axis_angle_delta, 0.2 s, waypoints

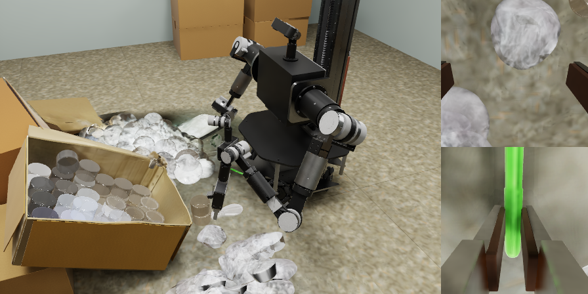R 223 -181 44, -1 0 -100, 83 55 -1, 9. L 471 320 229, 12 -7 -99, -51 -86 0, 74. Camera 881 1466 1391, -29 -77 -56, -94 35 0

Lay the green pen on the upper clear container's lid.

right position: 1.1 0.8 0.4; rotation: 0.69 0.54 -0.49 0.7; gripper: 0.4
left position: 0.0 0.0 0.0; rotation: 0.19 -0.70 -0.68 0.1
